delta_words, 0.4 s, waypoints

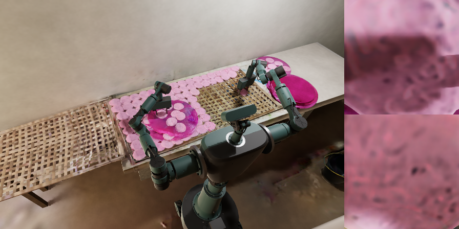R 596 1154 1250, 0 100 0, 86 0 51, 79. L -75 1120 978, 6 100 3, 99 -6 16, 66. Camera 1182, 0 76 65, 100 0 0

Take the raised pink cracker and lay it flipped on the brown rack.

R up 12 tipaway 0 open 1 L up 9 close 2
